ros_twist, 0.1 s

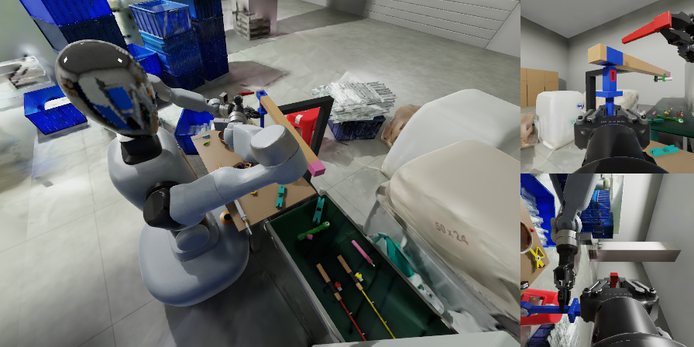R 433 248 813, 48 88 0, 0 0 100, 18. L 544 240 671, 58 -81 8, -81 -59 0, 20. Camera 75 -585 1304, 32 57 -76, 87 -49 0

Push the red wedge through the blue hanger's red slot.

right_twist: {linear: {x: 0.000, y: 0.000, z: 0.000}, angular: {x: 0.00, y: 0.00, z: 0.00}}
right_gripper: {position: 0.000}
left_twist: {linear: {x: 0.001, y: -0.001, z: 0.010}, angular: {x: 0.00, y: 0.00, z: 0.00}}
left_gripper: {position: 0.000}
